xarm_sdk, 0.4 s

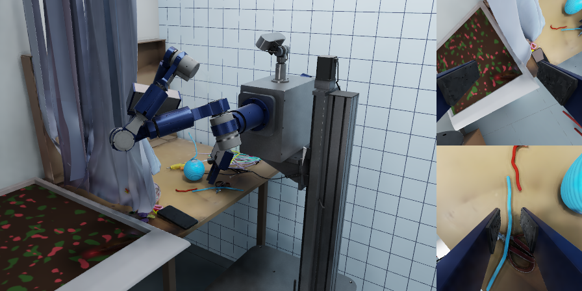R 330 1 52, 25 32 -91, 77 -63 -1, 28. L 262 470 428, 50 -4 -87, -51 -82 -25, 86. Camera -709 1386 853, 55 -76 -34, -81 -58 0
right.set_servo_cartesian([330.2, 0.9, 51.9, -179.6, -24.0, 50.6])
right.set_gripper_position(275)
left.set_servo_cartesian([262.2, 470.4, 427.8, -163.7, -25.6, -39.1])
left.set_gripper_position(850)

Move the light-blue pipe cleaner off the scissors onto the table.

right.set_servo_cartesian([339.5, 12.2, 15.4, -179.3, -24.4, 50.9])
right.set_gripper_position(256)
left.set_servo_cartesian([262.2, 470.5, 427.8, -163.7, -25.5, -39.2])
